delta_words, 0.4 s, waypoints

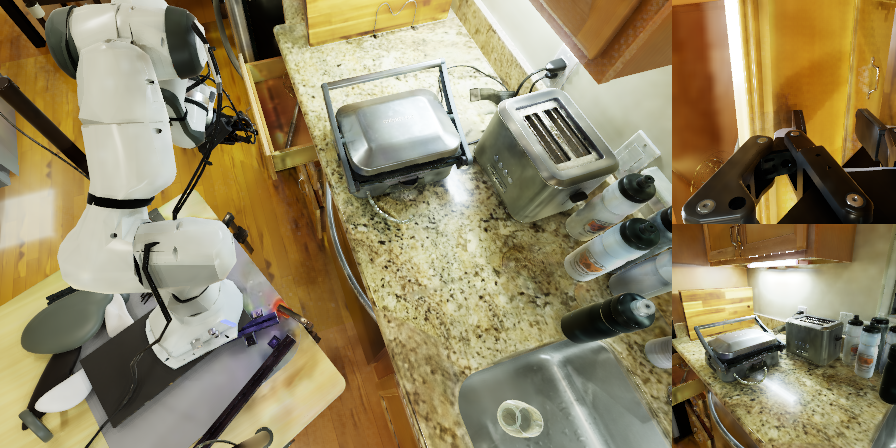R -281 976 786, 62 75 20, -72 66 -22, 40. Camera 871, 0 90 43, 100 0 0

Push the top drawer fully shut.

R right 61 down 28 away 20 tipaway 2 tipright 9 open 1
